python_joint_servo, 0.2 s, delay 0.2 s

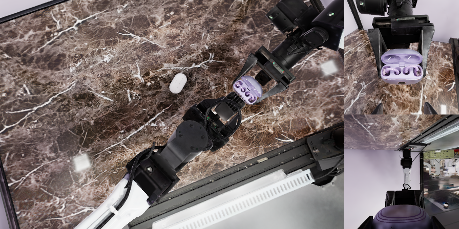R joints 27 93 64 -52 -70 101, 212 -135 193, -32 88 -34, -94 -33 3, 65. L joints -67 96 60 15 3 2, 189 -72 206, 31 -88 -36, -94 -34 0, 47. Camera 126 91 766, 17 -7 -98, -37 -93 0
right.servo_j([0.478, 1.624, 1.117, -0.909, -1.213, 1.761])
right.gripper.move(0.065)
left.servo_j([-1.176, 1.673, 1.045, 0.260, 0.044, 0.035])
left.gripper.move(0.047)

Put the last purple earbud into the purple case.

right.gripper.move(0.060)
left.servo_j([-1.196, 1.680, 1.140, 0.117, -0.022, -0.288])
left.gripper.move(0.078)
